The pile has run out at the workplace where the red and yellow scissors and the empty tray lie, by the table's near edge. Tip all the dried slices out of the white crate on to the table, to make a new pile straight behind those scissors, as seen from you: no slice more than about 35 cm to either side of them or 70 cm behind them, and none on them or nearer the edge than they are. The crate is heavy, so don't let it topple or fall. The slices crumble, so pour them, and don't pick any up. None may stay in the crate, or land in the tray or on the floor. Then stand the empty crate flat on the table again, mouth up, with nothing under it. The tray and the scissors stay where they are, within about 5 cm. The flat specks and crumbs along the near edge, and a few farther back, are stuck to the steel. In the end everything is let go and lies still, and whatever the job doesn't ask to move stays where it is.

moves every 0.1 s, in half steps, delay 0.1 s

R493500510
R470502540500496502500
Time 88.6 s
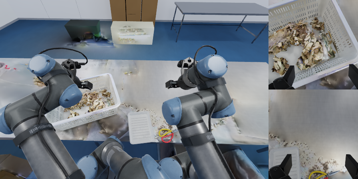C550 R563627360499587549600501499088 L427633362502590544600497500088

R437506586500492504500
R397514626500486506500
R359528658500484506500
R323546674500482508500
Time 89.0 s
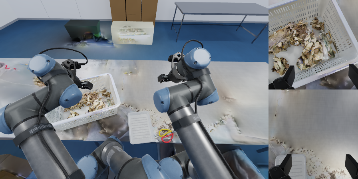C550 R550629375494587549600504505088 L427633362502590544600497500088

R296570680500480508500
R271594671498478508500
R258616654498478508500
R339580593498486506500
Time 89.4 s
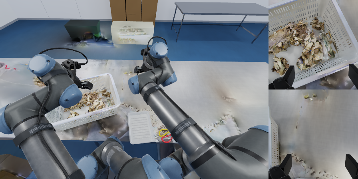C550 R513642407484586548598509517088 L427633362502590544600497500088

R342590575498486506500
R332602567498486506500
R282642576498482508500
R317630550498484506500
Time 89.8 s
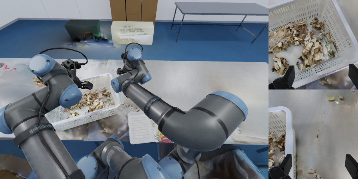C550 R481660422476586545596513526088 L427633362502590544600497500088

R361604528498488504500
R413568513498492502500
R460532504
R488508501
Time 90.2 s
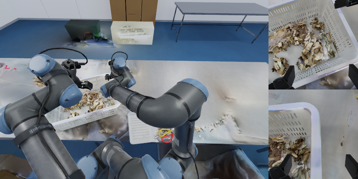C550 R458677427471586542593515533088 L427633362502590544600497500088

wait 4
L494500502498502502500
L478500509494506504500
L455498521487514511500
L432500534479522517500
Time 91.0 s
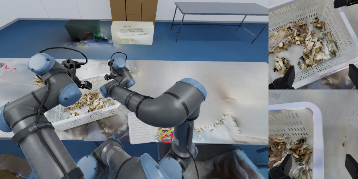C550 R457678427471586542593516533088 L425633363502591542600499498088

L412504547471532522500
L393514562467538524500
L380522579461544526500
L371536593458550528500
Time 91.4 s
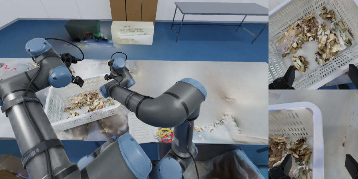C550 R457678427471586542593516533088 L408634371496597526597510478088

L368550608454554529500
L368566616451558527500
L375580625449560525500
L387592628449560523500
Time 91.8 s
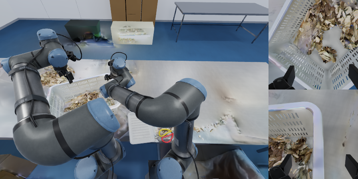C550 R457678427471586542593516533088 L385644391483599501581514443088

L401602630449558521500
L417606623451554519500
L430608614455550517500
L445600599461544512500
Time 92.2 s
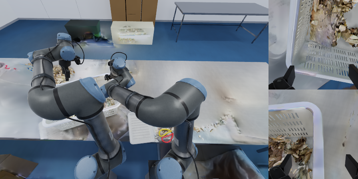C550 R457678427471586542593516533088 L367661413467592479554501416088

L461586582466538510500
L473568562474528507500
L486544539484516505500
L493520518492506502500
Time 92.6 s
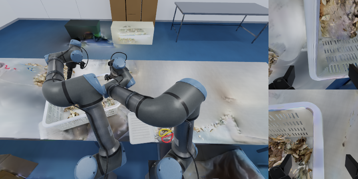C550 R457678427471586542593516533088 L360676427456585471535486407088

L498506506
hold
hold
hold
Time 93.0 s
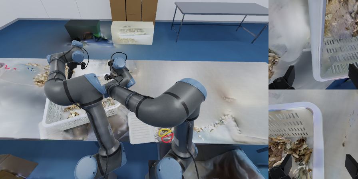C550 R457678427471586542593516533088 L360677429455584469534484407088

R498512500 L502512498
R496524500 L502524496
R496534500 L502534496
R496536498 L502532496
R498534498 L502532496
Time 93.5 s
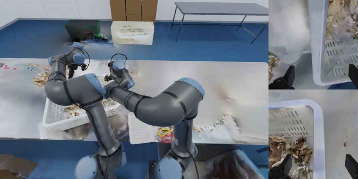C550 R456682428470586542593516533088 L360681428455584469534484407088

R498530498 L502530494
R500524500 L502524496
R498522500 L502522496500502500500
R498522500 L502522498
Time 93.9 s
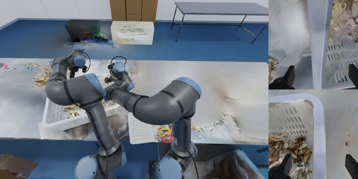C550 R456686428470586542593516533088 L360686428455584469533484407088

R498522498502502500487 L502522496500502500487
R500522498502502500487 L502518498500500500487
R500522498500500500474 L502520496500500500474
R500522500500500500486 L500518496500500500486
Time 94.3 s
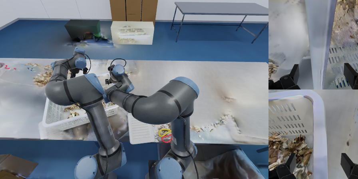C550 R455690427471585543593516533075 L361690427454584470533484407075

R498520500500500500478 L502520496500500500478
R500520500500500500490 L502518496500500500491
R498520498500500498483 L502520498500500500483
R500520498500500500491 L502522496500500500491
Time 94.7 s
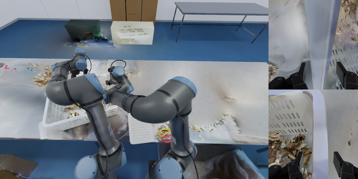C550 R455693427470585543593516533053 L361693427454584470533485407053

R500512500500500500460 L500514498500500500460
R502506500500500500460 L500508498500500500460
R502502500500500498460 L500502500500500500460
R502502500500500498471 L500500500500500500473
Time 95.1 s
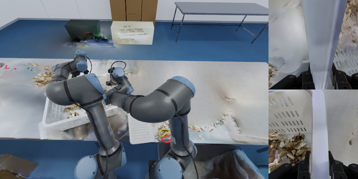C550 R455695427470585543593516533027 L361695427454584470533485407026

R502502500500500500476 L500500500500500500476
R500502498500500500476 L500500500500500500476
R500502498500500500476 L500500500500500500476
R502502498
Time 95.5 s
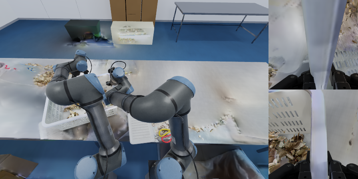C550 R455695427470585543593516533025 L361695427454584470533485407025

R502502498
R502502498
R502502498
R502492500 L502498500500500498490
R504484500500500496490 L504496500502500496490
R508474504502500494490 L508492502502500494490
R510464507504500494490 L510490503504500494490
R513458511504500494490 L514488503502498494490
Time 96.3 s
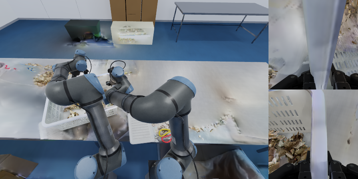C550 R455694427473586543593513533025 L362694427456585471532485407025

R513460511504500496490 L512488503502498494490
R515462511504498496490 L514488503502498494490
R515466511504498496490 L516492503502500494490
R515466511504498496490 L516490503502500496490
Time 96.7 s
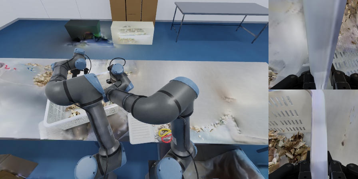C550 R457689428475587543594510534025 L364693427460587471533484407025

R513468511504500496490 L514490503502498496490
R513470511 L514490503
R511470511504500498490 L512490503504498496490
R511474509 L512492503
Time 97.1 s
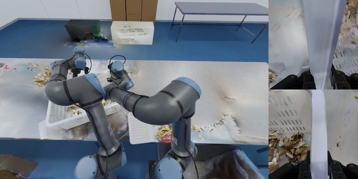C550 R460685430478587544594507535025 L366692428462588471533484407025

R508476508504500498490 L508492504
R508478508 L508494502
R508478508 L508492502500500498490
R509478510504500500490 L510492501
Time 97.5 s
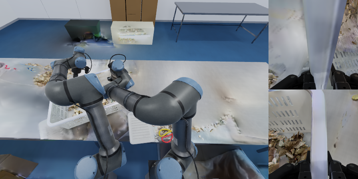C550 R461683430479587544593505535025 L368692428463589472533485407025

R508480508 L510492501502500496490
R508482508504498498490 L508496502
R506482508 L508496502
R506482508 L506496502
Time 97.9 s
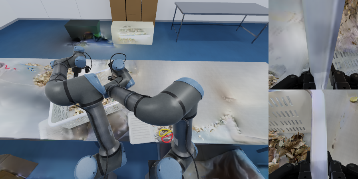C550 R462682431479587545593504536025 L369691429465590473533485407025

R506482506 L506494500
R506482506 L506494500
R504482506 L506494500500498498490
R504484506 L506496502
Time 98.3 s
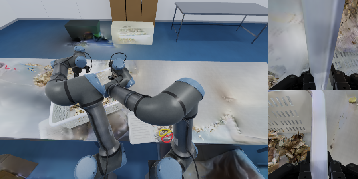C550 R463681432480587545593503536025 L370691429465590473533485407025

R504482506 L506496502
R504484504502500500490 L504498502
R504484506 L506498502
R504484506 L506498502
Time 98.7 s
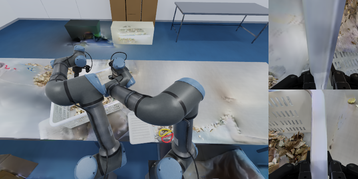C550 R463680432480587545593503536025 L371690429466590472534484407025

R506484506 L506498502
R504484504502500498490 L506498500502500498490
R504484504 L506498500
R504484504 L504496500
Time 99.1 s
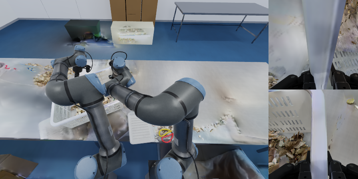C550 R464680433480587545593502536025 L371690429466590473534484407025

R502488504 L502496500
R502488504 L502496500
R502488504 L502496500
R502488504 L502496500
R502488504 L502496500
R500488504 L502496500
R500488504 L500496500
R500488504 L500496500
R502488504 L502496500
R502488504 L502496500
R507482512504500500490 L508494506500498500490
R513476519 L515492511502498498490
R520470527504498498490 L521492517
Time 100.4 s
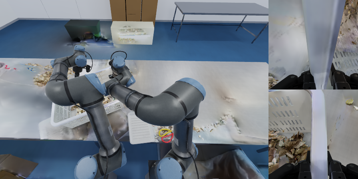C550 R465679433481587546593501537025 L372690430467590473534485407025

R520474527 L521494517502498496490
R520476527504496496490 L521494517502496496490
R517476525 L519494517
R519476525 L519496517502498496490
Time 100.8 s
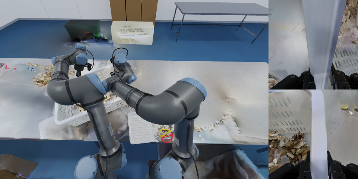C550 R468675438482587546592499538025 L376689433470591473535485408025

R517476525504498498490 L519494517
R513482519 L515496511502498496490
R515482519504498496490 L515496511
R517482521 L517496515502496496490
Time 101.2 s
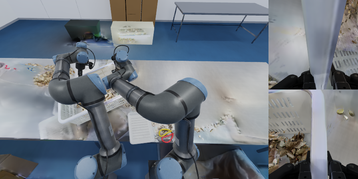C550 R471672441483586548592497540025 L379688435472592474536485408025

R520476527502498496490 L521494519
R520476527 L521494519502496496490
R520478527504498496490 L521496517
R519478525 L521496517502498496490
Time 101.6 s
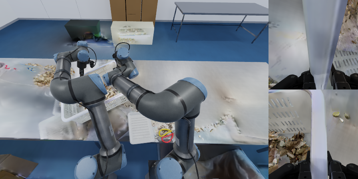C550 R474669445484586548591495540025 L382687438474593474537485408025

R519478525504498496490 L521496517502498496490
R517478525502498496490 L521496517
R517478525502496496490 L519496517502496496490
R520478527504496496490 L521496517
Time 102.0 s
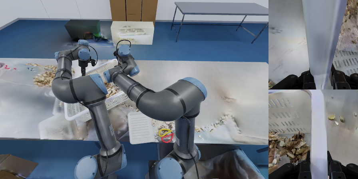C550 R477666449486586549591492542025 L386687441477594474538485409025

R519476525 L523494517504496496490
R519478525504498496490 L521496517
R519476525 L523496517504496496490
R520478527504498496490 L521496517
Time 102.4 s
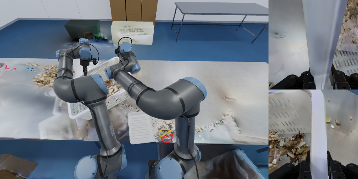C550 R480663453486586549590489543025 L390686444479595476539485409025

R520478527504498496490 L523494517502496494490
R519478525504496496490 L521494517
R519476525 L523494517502498496490
R519478525502496496490 L523496515502498496490
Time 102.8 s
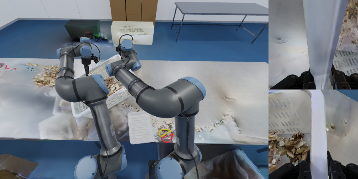C550 R483660458488585550588486545025 L394685447482595476541485410025

R519476525 L523496515504496496490
R519476525504498496490 L523496517504496496490
R519478525504498496490 L523496517504496496490
R519476525504496496490 L523496519
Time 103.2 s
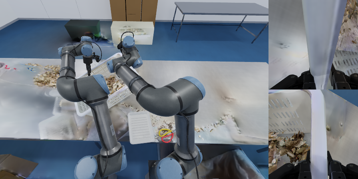C550 R486657462489585551587484546025 L398685449485596477542486410025

R519478525504496496490 L523496517502496496490
R519478525 L523496517
R519478525504498496490 L523496515502496496490
R521476525504498496490 L525496515502498496490
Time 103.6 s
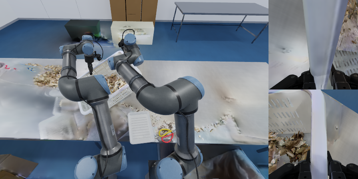C550 R489654466490585552586481548025 L401684452488597478543486411025

R521476525504496496490 L527496515504496494490
R521476525504496496490 L525496517504496496490
R521476525504496496490 L525496517502496496490
R519476523504498496490 L525496517502496496490
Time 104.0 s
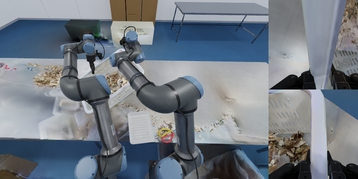C550 R492651470491584553584478549025 L406683455491598480545486412025

R521478523504498496490 L525496515
R521476523504498496490 L525498515504496496490
R521476523504496496490 L527496515
R521476523504496496490 L527496515504496496490
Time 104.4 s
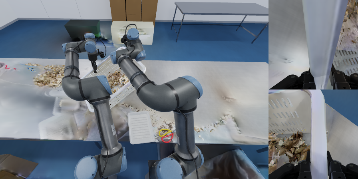C550 R495648474492584554583475550025 L410683458494598481546486412025

R523476523504496496490 L529496514502496496490
R521476523504496496490 L529498514504496494490
R521476523504496496490 L529498514504496496490
R521476523504496496490 L527496513504496496490
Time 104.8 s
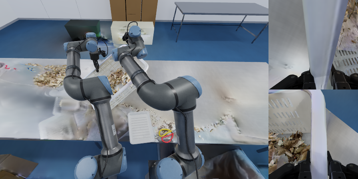C550 R499645478493583555581472552025 L415682460497598482548486413025

R523476523504498496490 L527494513502496496490
R523476523504498496490 L527496513502496496490
R523476523504496496490 L529498512504496496490
R525476521506496496490 L531498512504494496490
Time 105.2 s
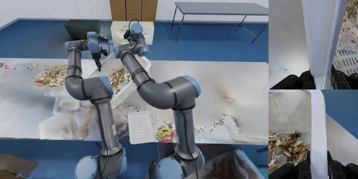C550 R502642482494582556579469553025 L420682463500599484550486414025

R525476521506496496490 L533496512504496496490
R525474521506496496490 L531492512504494496490
R525474521504496496490 L533496510504496496490
R525474519504496496490 L533496512504494496490
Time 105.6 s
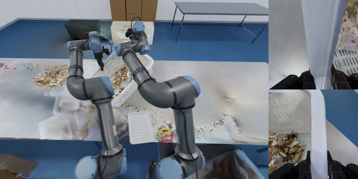C550 R506639485495581558576466555025 L426681465503599486552486415025

R525476521504496496490 L533496512504496496490
R523474521506496496490 L531496510504496496490
R523476519506496496490 L531498508504496496490
R525476515506496496490 L531498508502496496490
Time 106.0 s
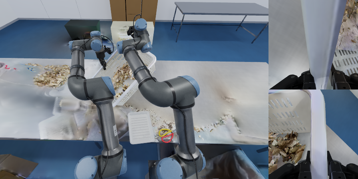C550 R510636488495580559574463556025 L431681467506599488554487417025

R527474517506496496490 L535494508504494496490
R527476517504496496490 L533492508504494496490
R525478517504496496490 L532496506504494496490
R527476517504496496490 L533494508504496496490
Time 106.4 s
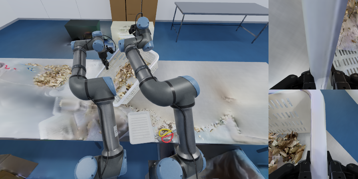C550 R514633491496579561571460558025 L437681468509599490556487418025

R527474515506496496490 L533494508504496496490
R527476515506494496490 L532494506504494496490
R527476513506494498490 L532494504504494498490
R527476515506496498490 L532494504504494498490
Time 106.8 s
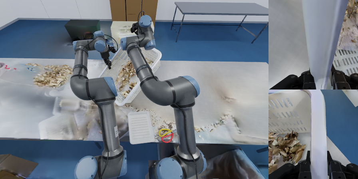C550 R518630494496578562568456559025 L443681469512599493558487420025

R527474513506496498490 L532494504504496498490
R525474513506496496490 L532494504504496496490
R527476513506496496490 L534494504504494496490
R527476513506496496490 L534494504504494496490
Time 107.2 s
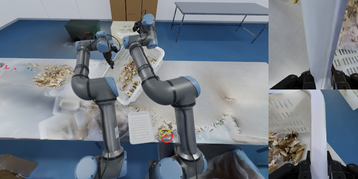C550 R522628496495577564565454560025 L449681470514599495560487421025

R529476510506496496490 L534494502504494496490
R525474511506494496490 L532494502504496496490
R525476511506496496490 L532494502504494496490
R527476511506496498490 L532494502504494498490
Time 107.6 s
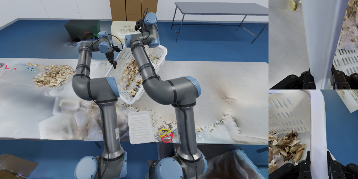C550 R525625498495575566562451561025 L455680471517599498562487423025

R527478509506496498490 L534494502506494498490
R527476509506494498490 L534494502506494498490
R525476509506494496490 L534496502504494496490
R527476509506494496490 L534494502504494496490
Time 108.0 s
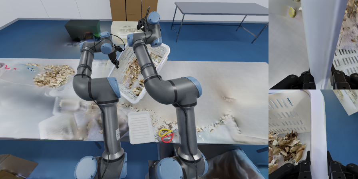C550 R529623499494574567559448562025 L461680472519598501565489425025

R527476509506496496490 L534494502504496496490
R527476509506496498490 L532496502504496496490
R525476509506496498490 L532494500504494496490
R524478507506494498490 L532496500504494496490
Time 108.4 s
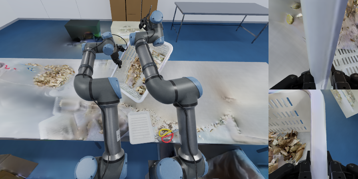C550 R533621501494573568556446563025 L467680472521598504567488426025

R524476507508494496490 L534496500506494498490
R524476507508494496490 L534496502506494498490
R524476507506496496490 L534496500504494498490
R526476505506496498490 L534496500504494496490
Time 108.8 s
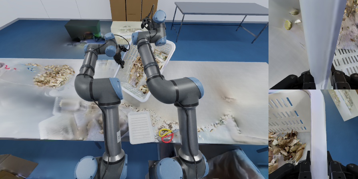C550 R537619502493571570552442563025 L473680472523597507569489429025

R524476505506496498490 L534496500504494496490
R524476505508494498490 L534496500506494496490
R524474503508494496490 L534494500506494498490
R524476503508494498490 L532496500504494498490
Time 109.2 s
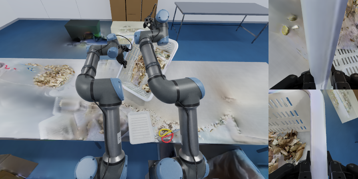C550 R540617503492569572549440563025 L479680473525596511572489431025

R524476503506494496490 L534496500504494498490
R522474503506494498490 L534496500504494496490
R522474503508494496490 L536498500506494496490
R524476503508494498490 L534498500506494496490
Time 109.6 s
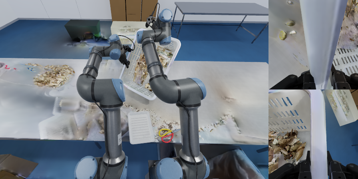C550 R544615504490568573545437564025 L485680473526596514574490433025

R524476503508494498490 L534498500506494498490
R522472501506494498490 L534496500506494498490
R522476501508494498490 L532498498504492498490
R520476501508494496490 L532498500504492496490
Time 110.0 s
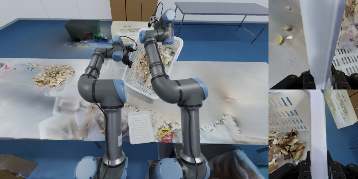C550 R548613504489566574541435564025 L491680473527594518576490436025

R522476499508494498490 L534498500506492496490
R522472497508494498490 L534496500506494496490
R522472499508494498490 L536496498506494498490
R520470499510494495490 L534496500506494498490
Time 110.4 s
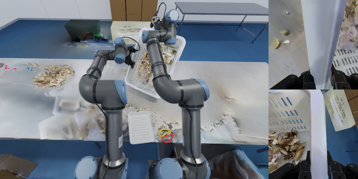C550 R551612505487564576538432563025 L497681473528593522579490439025

R520470497510492495490 L536498500506492498490
R520472497510492497490 L532498500506492496490
R522472495508492498490 L534498500506492496490
R520472495508494498490 L534496500508494496490
